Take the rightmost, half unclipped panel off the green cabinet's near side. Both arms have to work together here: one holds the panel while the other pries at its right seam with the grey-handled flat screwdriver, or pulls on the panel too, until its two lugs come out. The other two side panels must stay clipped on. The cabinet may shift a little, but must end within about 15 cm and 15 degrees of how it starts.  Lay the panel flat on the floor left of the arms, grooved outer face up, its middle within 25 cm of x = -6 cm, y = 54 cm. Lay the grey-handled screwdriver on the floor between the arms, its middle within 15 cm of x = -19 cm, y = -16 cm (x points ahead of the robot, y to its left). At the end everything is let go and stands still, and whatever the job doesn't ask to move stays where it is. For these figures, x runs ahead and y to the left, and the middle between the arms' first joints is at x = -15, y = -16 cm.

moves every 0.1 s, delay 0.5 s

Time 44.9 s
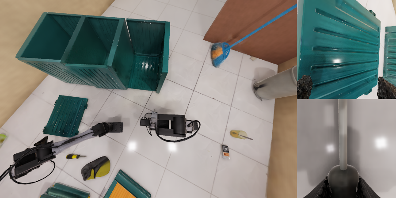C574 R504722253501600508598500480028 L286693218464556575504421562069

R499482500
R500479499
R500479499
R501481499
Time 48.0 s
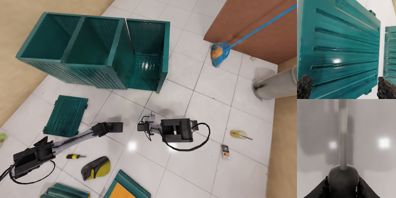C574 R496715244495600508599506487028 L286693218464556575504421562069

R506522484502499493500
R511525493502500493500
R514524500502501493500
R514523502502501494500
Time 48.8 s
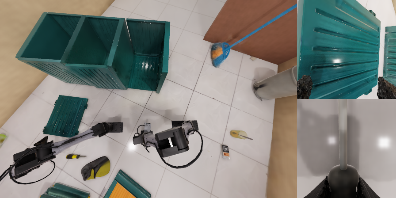C574 R489718227495600507600505496028 L286693218464556575504421562069

R506514500
R507513500
R505503499
R502489498
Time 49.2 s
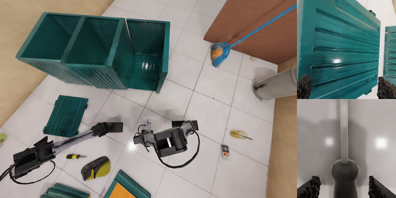C574 R491719227497600508600503495053 L286693218464556575504421562069

R500468497500500500510
R500450496500500500510
R499436495500501501512
R499432495500501501507
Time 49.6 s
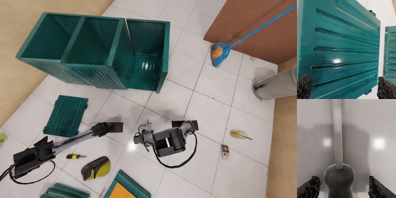C574 R492722228500600508600501495053 L286693218464556575504421562069

R506448498
R512463501502500495500
R514478503502500494500
R512485503502500495500
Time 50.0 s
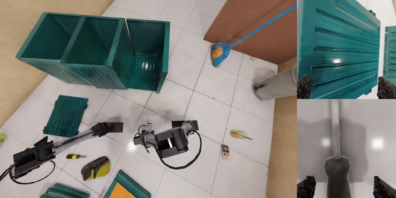C574 R492715226499600508600501496064 L286693218464556575504421562069

R508487503
R505487502
R503487502
R502487501
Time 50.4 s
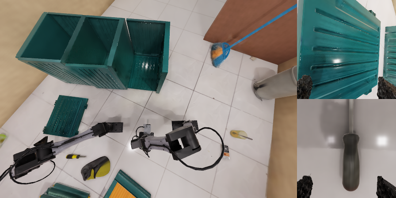C574 R490702225497600507600503495069 L286693218464556575504421562069

R501488501
R500492501
R501497501
hold
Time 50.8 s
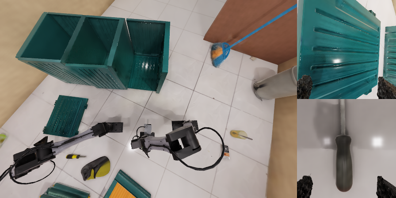C574 R492701225500600508600500495069 L286693218464556575504421562069

hold
hold
hold
hold
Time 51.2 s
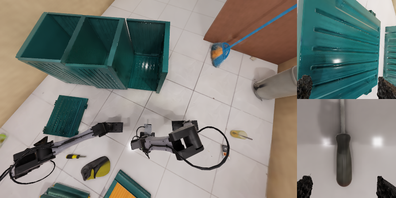C574 R492698225500600508600500495069 L286693218464556575504421562069

hold
hold
hold
hold
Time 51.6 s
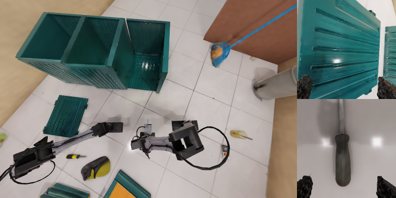C574 R492698225500600508600500495069 L286693218464556575504421562069

hold
hold
hold
hold
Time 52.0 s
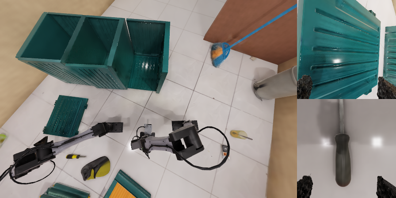C574 R492698225500600508600500495069 L286693218464556575504421562069

hold
hold
hold
hold
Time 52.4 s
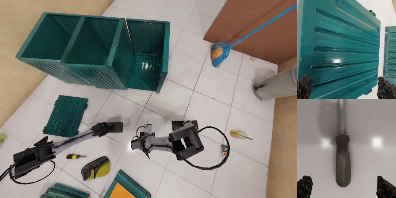C574 R492698225500600509600500495069 L286693218464556575504421562069

done
